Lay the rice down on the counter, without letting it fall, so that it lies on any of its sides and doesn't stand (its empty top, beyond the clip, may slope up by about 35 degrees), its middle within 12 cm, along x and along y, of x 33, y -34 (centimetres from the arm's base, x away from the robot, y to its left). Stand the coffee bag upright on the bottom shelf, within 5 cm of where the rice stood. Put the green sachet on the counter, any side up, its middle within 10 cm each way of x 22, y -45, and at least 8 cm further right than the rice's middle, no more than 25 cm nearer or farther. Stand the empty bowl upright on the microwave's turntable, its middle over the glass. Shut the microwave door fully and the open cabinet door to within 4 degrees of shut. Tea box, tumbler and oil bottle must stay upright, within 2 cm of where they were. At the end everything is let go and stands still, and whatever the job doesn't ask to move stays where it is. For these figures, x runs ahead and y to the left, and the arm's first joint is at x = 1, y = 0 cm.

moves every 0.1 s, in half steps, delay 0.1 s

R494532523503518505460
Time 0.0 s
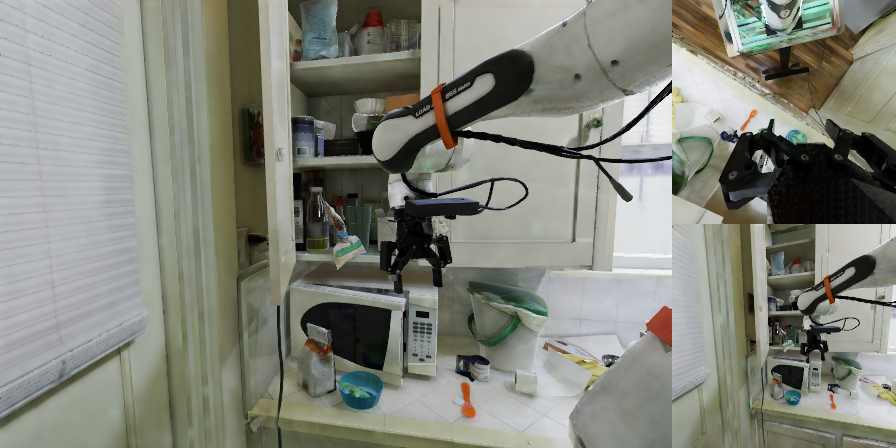C507 R544559407507599488406503467089e591480308

R488564544507538507460
R482594564510554512460
R482612572510562514460
R482616574509564516463
R480614574509566516472
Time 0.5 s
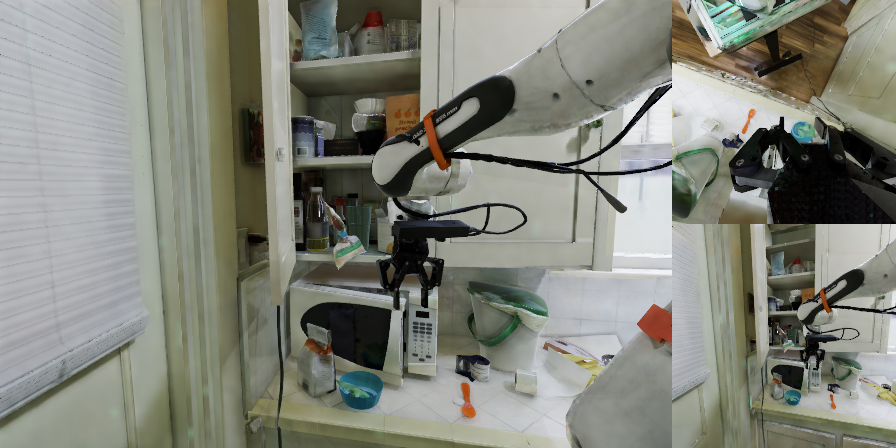C507 R541571416501600493400500491053e588479313

R480610574509566516482
R480608574511568516491
R480610576511568516500
R480612576511568516500
R481618572510564514500
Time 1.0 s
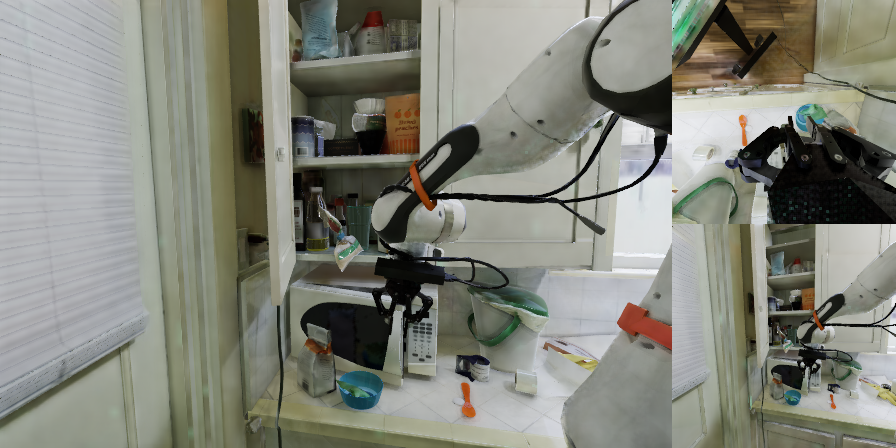C507 R537591430490599502405490530030e582478326

R479624569510560514500
R477628557506546511500
R477632549504536509500
R477632536503522505500
R476630530502514502500
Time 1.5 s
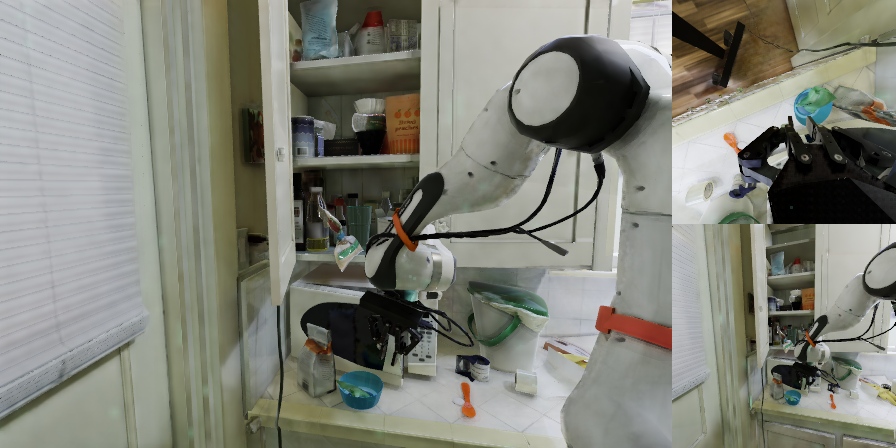C507 R534614441485598511419482556030e575482343

R479590523502508502500
R482550519
R486516518
R489494514
R492488513
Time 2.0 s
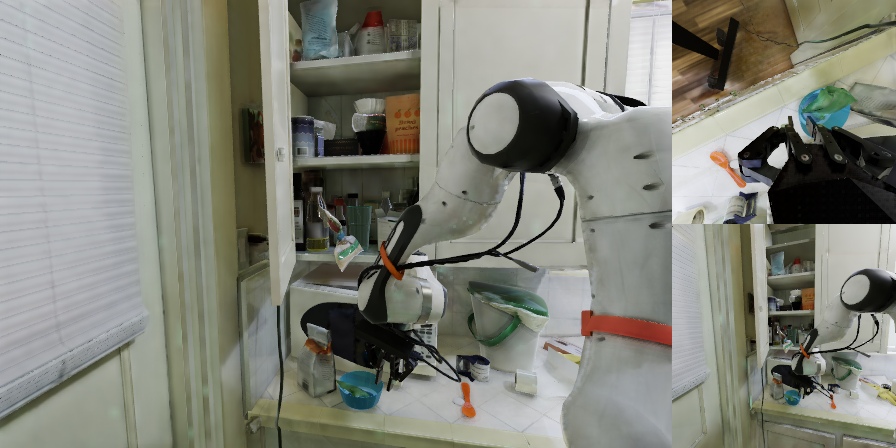C507 R532629443486598511422482560030e570487356

R495492507
R498496502
hold
R503500496
R505500497
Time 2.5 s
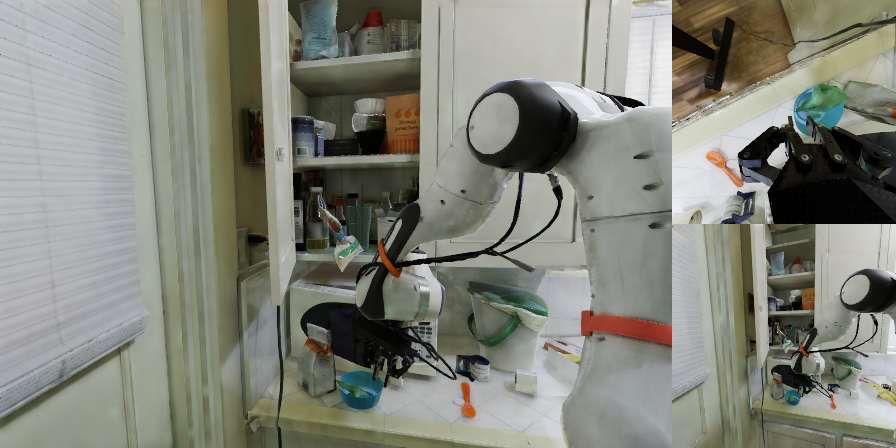C507 R531627444484598512423480560030e570487356

R505500497
R505500497
R503500496
R503500496
R501500496
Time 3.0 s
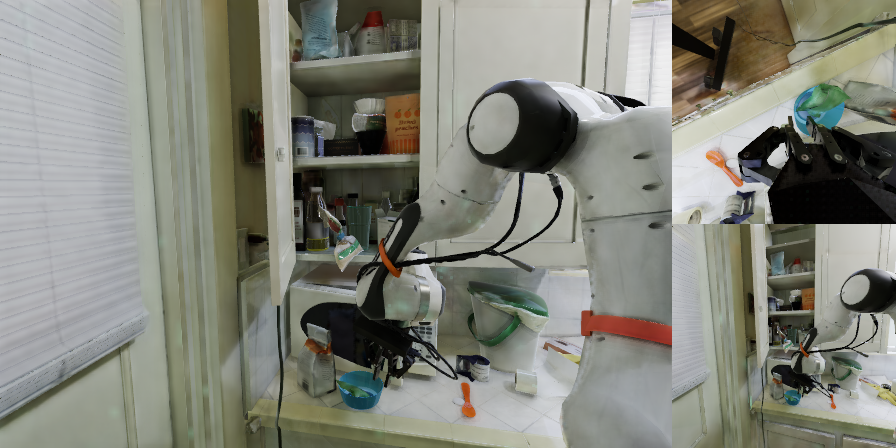C507 R531627444484598512422480560030e570487356

R501500496
R499520496
R497538495
R494554499
R491566504
R490566510
R491560515
